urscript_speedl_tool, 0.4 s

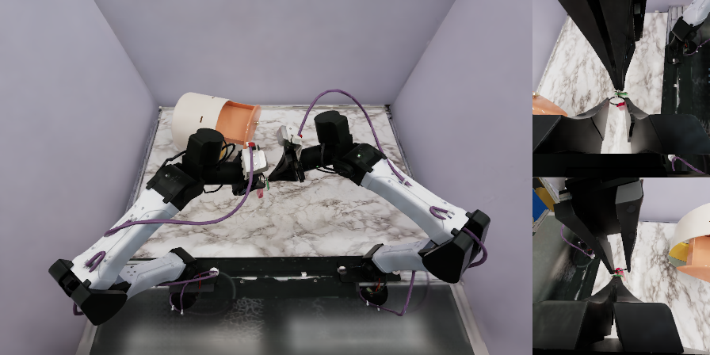R 17 554 318, -95 28 -13, -13 3 99, 2. L -14 565 316, 87 43 23, 19 14 -97, 30. Camera 852, 0 87 49, 100 0 0

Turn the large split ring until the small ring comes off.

speedl(in_tool([-0.004, -0.005, 0.006, 0.02, 0.00, 0.02]), a=5) # right
rq_move(255) # right
speedl(in_tool([0.001, 0.001, 0.001, -0.01, 0.00, 0.00]), a=5) # left
rq_move(212) # left
